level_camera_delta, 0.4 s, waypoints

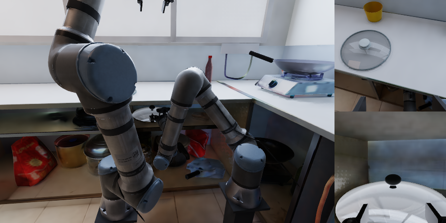R -66 426 1090, -30 3 95, 95 0 30, 78. L -61 -138 760, -23 77 60, 94 0 35, 88. Camera 935, 0 35 94, 100 0 0

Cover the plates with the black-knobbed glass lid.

R502499494500500500501 L500500500500500500499
